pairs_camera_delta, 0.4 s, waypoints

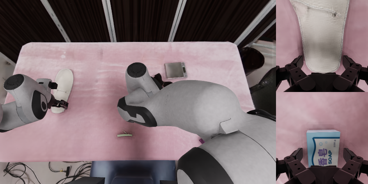R -6 41 869, 0 37 93, -62 73 -29, 85. L -433 82 866, 0 36 93, 100 4 -2, 85. Camera 854, 0 -36 -93

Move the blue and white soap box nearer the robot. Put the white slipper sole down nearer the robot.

R: position x=-3 y=-1 z=+4 rotation rx=+0.3 ry=+0.0 rz=+0.2 | L: position x=-1 y=+1 z=+5 rotation rx=+0.0 ry=+0.0 rz=+0.1
